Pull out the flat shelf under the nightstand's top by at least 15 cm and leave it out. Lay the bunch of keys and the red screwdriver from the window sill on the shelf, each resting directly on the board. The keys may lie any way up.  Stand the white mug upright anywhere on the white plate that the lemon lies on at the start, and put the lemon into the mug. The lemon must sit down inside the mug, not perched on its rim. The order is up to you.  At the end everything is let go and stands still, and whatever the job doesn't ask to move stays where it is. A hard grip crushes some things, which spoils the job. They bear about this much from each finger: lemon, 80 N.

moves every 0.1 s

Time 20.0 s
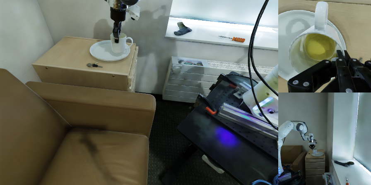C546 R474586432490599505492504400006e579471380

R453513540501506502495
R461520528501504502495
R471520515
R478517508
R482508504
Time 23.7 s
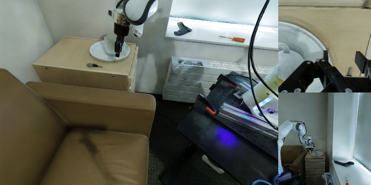C546 R480600416484599503488501401052e578468377

R571531431
R559531443500499500500
R548533454500499500500
R532532468
R519532478
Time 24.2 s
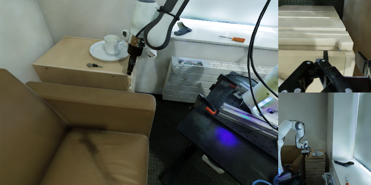C546 R495615400483599501488499401052e578467376

R509527486
R504523490
R501513492
R499505494
R500499494
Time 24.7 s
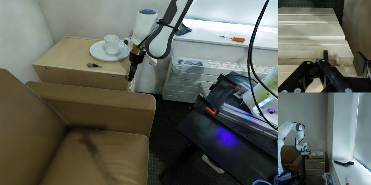C546 R497623398483599501488499401052e575471376

R500497494
R502497494
R502497493
R503497494
R503497495
